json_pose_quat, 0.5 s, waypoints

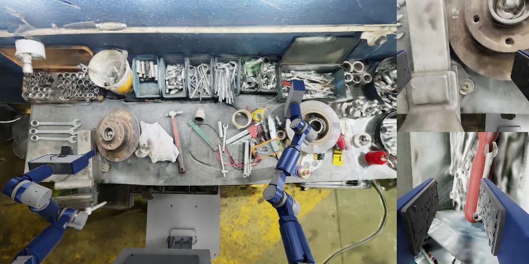R 738 -546 84, 73 -25 -64, -67 -3 -75, 34. L 392 388 199, 31 -3 -95, 2 -100 4, 86. Camera 396 -99 1057, 11 0 -99, 2 -100 0
{"right": {"position": [0.738, -0.546, 0.084], "rotation": [0.203, -0.612, 0.668, -0.373], "gripper": 0.034}, "left": {"position": [0.392, 0.388, 0.199], "rotation": [0.019, 0.987, 0.011, 0.157], "gripper": 0.086}}

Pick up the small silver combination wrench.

{"right": {"position": [0.674, -0.498, 0.140], "rotation": [0.185, -0.672, 0.613, -0.371], "gripper": 0.032}, "left": {"position": [0.393, 0.386, 0.201]}}
